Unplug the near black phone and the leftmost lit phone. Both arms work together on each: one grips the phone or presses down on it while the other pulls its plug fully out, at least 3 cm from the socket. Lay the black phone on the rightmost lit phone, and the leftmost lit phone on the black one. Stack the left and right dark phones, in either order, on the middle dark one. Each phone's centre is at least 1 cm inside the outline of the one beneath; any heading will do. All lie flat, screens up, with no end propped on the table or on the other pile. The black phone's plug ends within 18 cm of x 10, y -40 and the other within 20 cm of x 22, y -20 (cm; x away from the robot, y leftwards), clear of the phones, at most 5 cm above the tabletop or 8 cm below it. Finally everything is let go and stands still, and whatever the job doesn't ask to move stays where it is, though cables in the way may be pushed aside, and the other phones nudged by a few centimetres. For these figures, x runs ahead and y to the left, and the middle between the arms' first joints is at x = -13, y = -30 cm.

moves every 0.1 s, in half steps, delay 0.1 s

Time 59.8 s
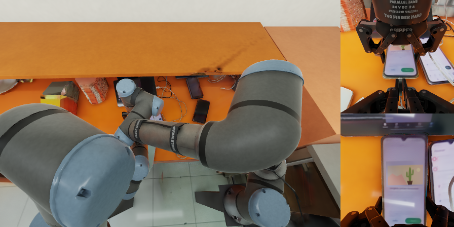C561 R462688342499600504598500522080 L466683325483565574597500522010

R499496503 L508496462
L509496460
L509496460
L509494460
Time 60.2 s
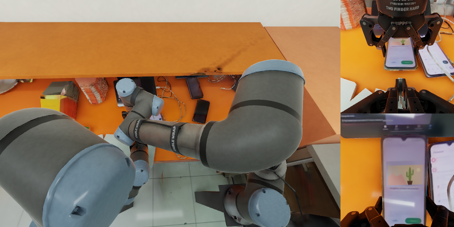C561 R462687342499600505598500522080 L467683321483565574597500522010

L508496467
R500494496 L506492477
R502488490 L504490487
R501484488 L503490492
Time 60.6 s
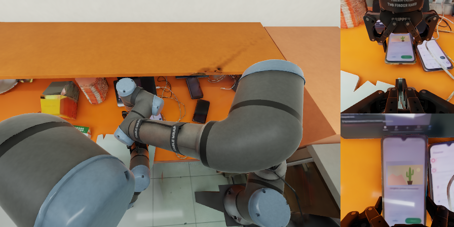C561 R462687343499600505598500522080 L468682317483565574597500522010

R504482485 L500492496
R504484485 L501494497
R504484485 L499496498
R504486487
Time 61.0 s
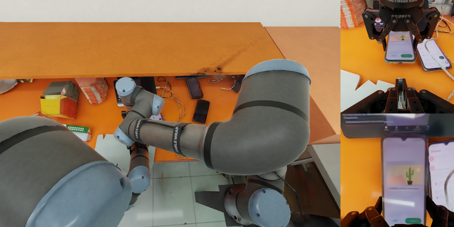C561 R462685341499600505598500522080 L468682317483565574597500522010

R503486487
R503488487
R503488487
R504490489
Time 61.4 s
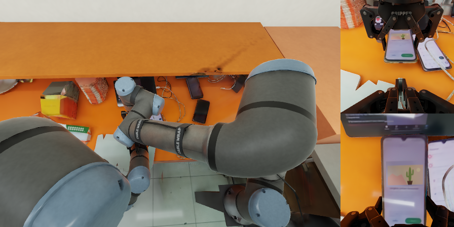C561 R463683340499600505598500522080 L468681316483565574597500522010

R504490489
R502492490
R503494492
R503494492
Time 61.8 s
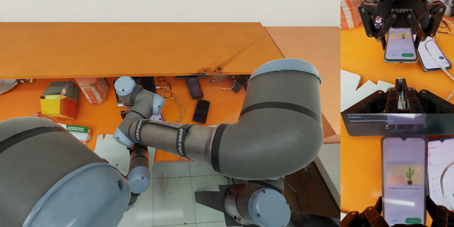C561 R463681339499600505598500522080 L468681316483565574597500522010

R503496492
R501496493
R501496493
R501496493
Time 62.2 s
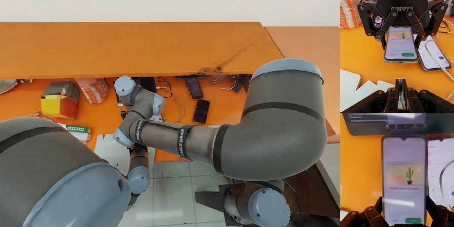C561 R463680339499600505598500522080 L468681316483565574597500522010

R501496493
R503494492
R503494492
R503494492
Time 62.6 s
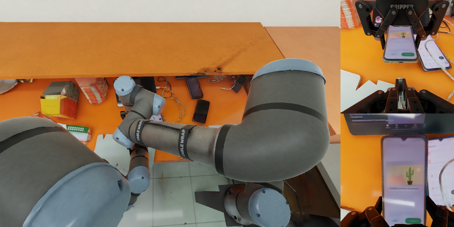C561 R463680338499600505598500522080 L468681316483565574597500522010

R503496492
R501498493
R502500495
R500500496
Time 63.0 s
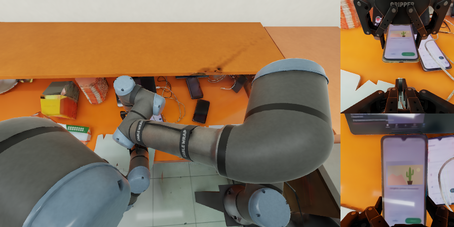C561 R463679337499600505598500522080 L468681316483565574597500522010

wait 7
R523500511500504500490
R585498536500516500490
R673494564500532500490
R767494583501548502490
R736494570501542502490
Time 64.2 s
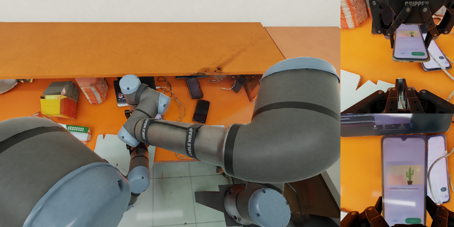C561 R472679340500600505599500516080 L468681316483565574597500522010

R792498562503552501490
R720500538502540499490
R765504524500548500490
R700504512500536500490
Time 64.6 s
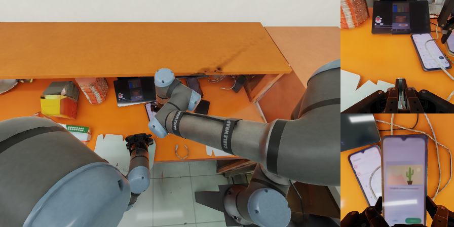C561 R504678348500600505600500497080 L468681316483565574597500522010

R734510499500544500490
R733512484500544500490
R707512480500540500490
R651510480500528500490
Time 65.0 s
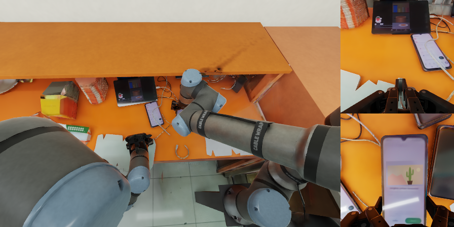C561 R531679349502600505598499480080 L468681316483565574597500522010

R594506487500518500490
R550504493501510502490
R523502497
R511500499
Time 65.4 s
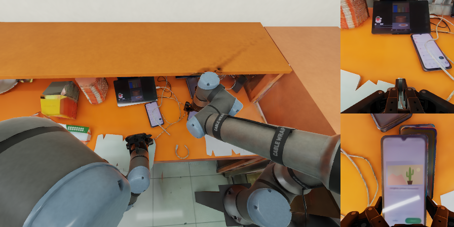C561 R545680347502600505596499470080 L468681316483565574597500522010

R504500500
hold
hold
hold
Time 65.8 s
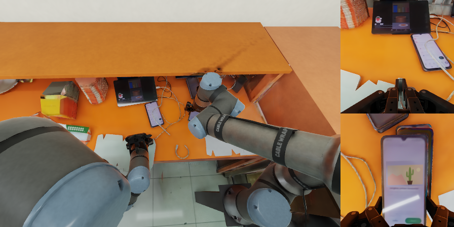C561 R546680347501600505595500469080 L468681316483565574597500522010

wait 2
R509504504 L498500510
R518508509 L496502520
R529510513 L495502530
R534514514 L494504537
R537516515 L491506540
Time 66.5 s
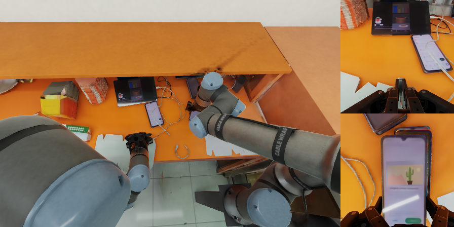C561 R548681348501600505595500469080 L467681318483565574597500522010

R538518513499502498490 L492506542
R533520513 L490506543
R530522510 L491508540
R524522508 L492514533
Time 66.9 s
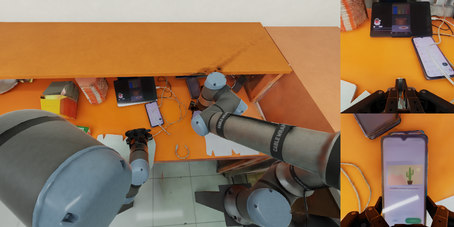C561 R552682349501600505595500469080 L466682323483565574597500522010

R519520506 L494520528
R513518504 L496524518
R510514502 L498526510
R507510501 L498526505
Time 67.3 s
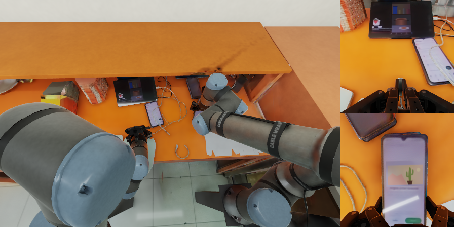C561 R554685350502600505595500468080 L465684327483565574597500522010

R504508500 L499524503
R503504501500500500514 L501520502
R502504499500500500507 L501516502
R502500499500500500507 L500510500
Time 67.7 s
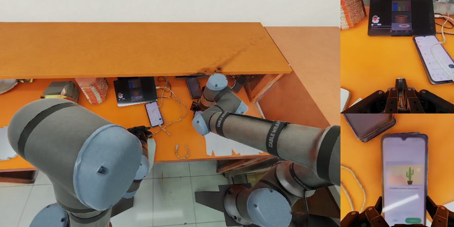C561 R555685350502600505595500468080 L465686327483565574597500522010

R502498499500500500507 L500506500
R502486499500500500507 L500504500500500500518
R499476498 L500502500500500500518
R498466496 L500500500500500500518
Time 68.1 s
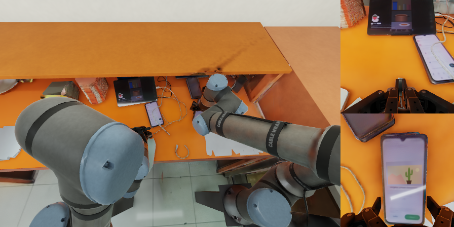C561 R555685350502600505595500468087 L465687327483565574597500522010

R497460495 L500496500500500500518
R496466496 L500496500500500500510
R495466494 L501486497
R494464492 L502476495
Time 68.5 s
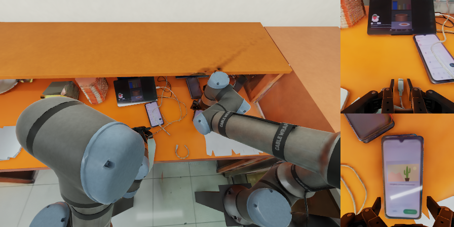C561 R555682350502600505595500468087 L465687327483565574597500522028

R495462489 L502468490
R494458487 L503464487
R496466491 L503468487
R495476494 L503472487
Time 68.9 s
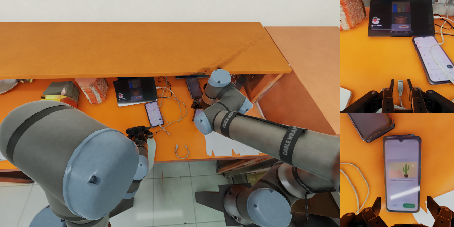C561 R555678349502600505595500468087 L466684326483565574597500522028

R496484497 L502478490
R497490499 L502482490
R497494499 L501484493
R497496499 L501486493
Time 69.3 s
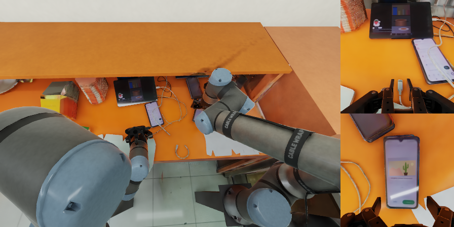C561 R555676348502600505595500468087 L466682325483565574597500522028

R497496499 L500488496
L500488496
L500490496
L500490496
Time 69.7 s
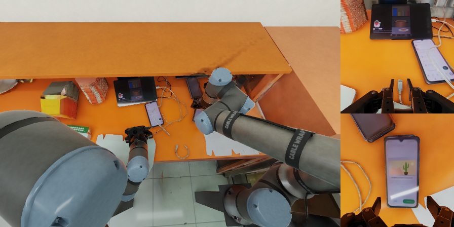C561 R554675348502600505595500468087 L466680325483565574597500522028

L500490496
L500490496
L502490495
L502490495
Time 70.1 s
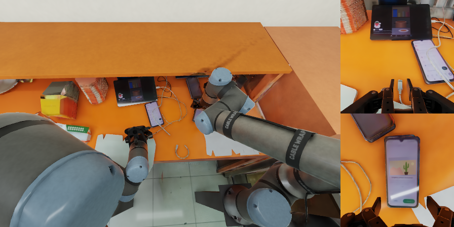C561 R554675348502600505595500468087 L466679324483565574597500522028

L502490495
L500490496
L500490496
L500492496
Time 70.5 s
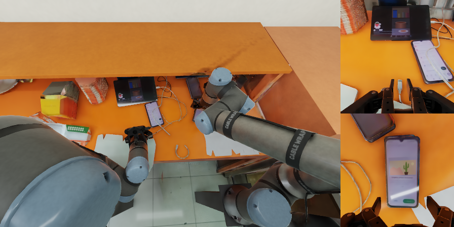C561 R554675348502600505595500468087 L466678324483565574597500522028

L500494496
L499496498
hold
hold
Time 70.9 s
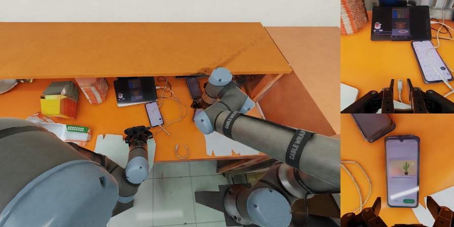C561 R554675348502600505595500468087 L466678324483565574597500522028

hold
hold
hold
hold
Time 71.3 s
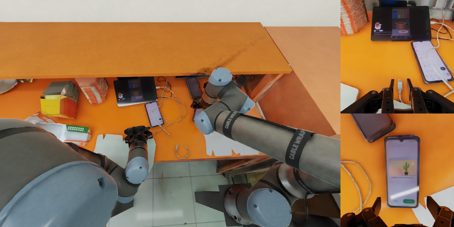C561 R554675348502600505595500468087 L466678323483565574597500522028

hold
hold
hold
hold
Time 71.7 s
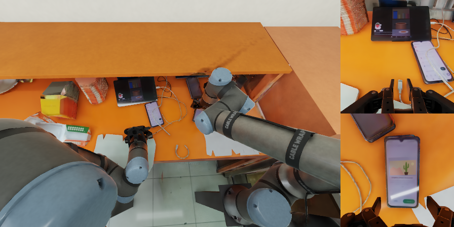C561 R554675348502600505595500468087 L466678323483565574597500522028

hold
hold
hold
hold
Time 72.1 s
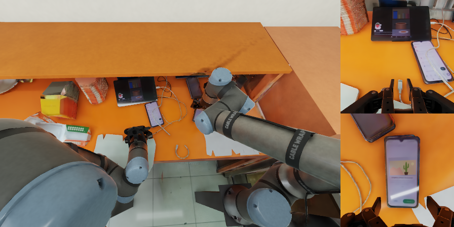C561 R554675348502600505595500468087 L466678323483565574597500522028

done
